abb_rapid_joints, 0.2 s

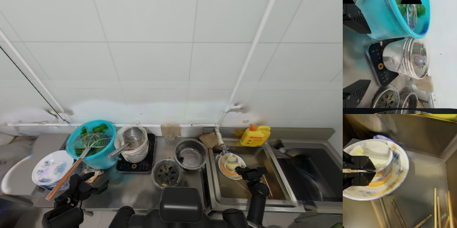R joints 1 -27 -33 -88 -111 40 -61, 449 -510 -24, 53 2 -85, -82 -25 -52, 4. L joints 38 26 82 -146 26 65 -72, 266 459 253, 75 -28 -59, -36 -93 -2, 108. Camera -42 22 1163, 68 3 -73, 4 -100 0
T_ROB_R: MoveAbsJ [1.4,-27.0,-32.9,-88.3,-111.5,39.9,-60.5], vmax, fine, tool0;
T_ROB_R: g_MoveTo 4.3;
T_ROB_L: MoveAbsJ [37.9,26.3,81.7,-145.9,25.9,65.1,-72.5], vmax, fine, tool0;
T_ROB_L: g_MoveTo 107.8;

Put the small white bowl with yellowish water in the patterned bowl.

T_ROB_R: MoveAbsJ [1.2,-26.8,-32.3,-88.0,-111.2,40.0,-60.0], vmax, fine, tool0;
T_ROB_R: g_MoveTo 0.0;
